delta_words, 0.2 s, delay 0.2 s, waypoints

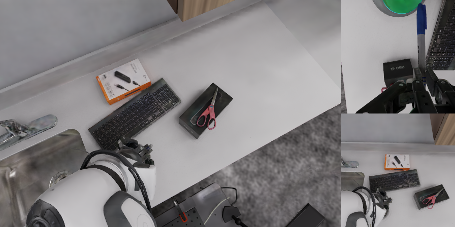R -70 568 79, 23 89 39, -65 -16 74, 9. Camera 776, 0 95 32, 100 0 0

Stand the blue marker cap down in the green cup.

R left 14 up 4 near 5 tipaway 2 ccw 10 tipright 9 close 9
